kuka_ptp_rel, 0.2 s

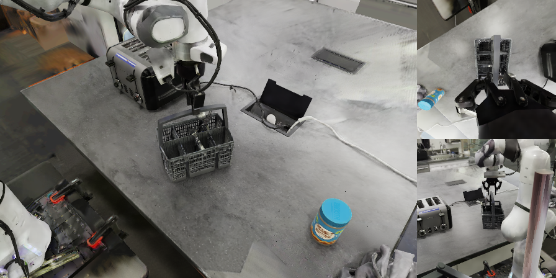R joints -4 1 -12 -120 -1 122 11, 528 -155 231, -1 -1 -100, 48 88 -1, 45. Camera 67 -619 765, 52 46 -72, 66 -75 0

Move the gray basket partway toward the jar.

PTP_REL {A1 0.01, A2 0.43, A3 -0.02, A4 -0.36, A5 0.11, A6 0.78, A7 -0.06}
GRIP(45.0)
